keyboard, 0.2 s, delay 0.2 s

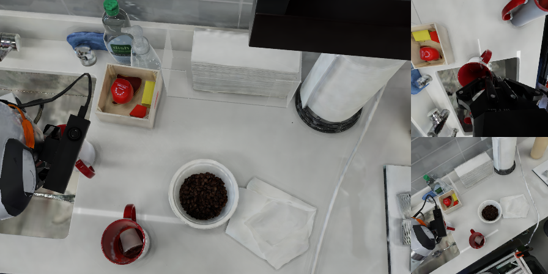R -311 836 189, 4 100 3, -28 4 -96, 9. Camera 948, 0 96 29, 100 0 0

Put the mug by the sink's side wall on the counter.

> d20 r1 s12 q2 x9
